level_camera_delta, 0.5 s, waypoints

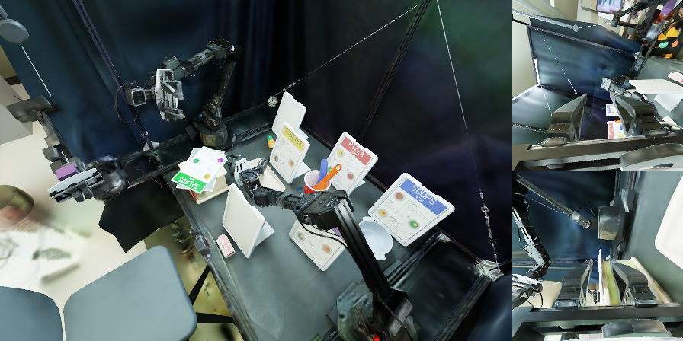R -117 657 618, -54 1 84, 0 100 -1, 29. L -212 354 528, 54 -13 -83, -15 96 -25, 46. Camera 772, 0 77 64, 100 0 0

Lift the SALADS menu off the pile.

R500500500500500500471 L500500500500500500501
